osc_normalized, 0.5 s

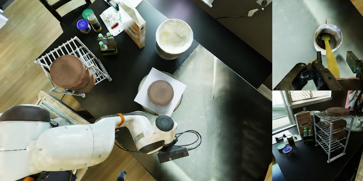R 302 -618 175, -35 -40 -85, -76 65 1, 50. Camera 430 -375 968, 7 9 -99, 54 -84 -4

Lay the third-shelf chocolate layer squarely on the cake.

[0.081, 0.529, 0.383, 0.061, -0.051, -0.279, -0.13]
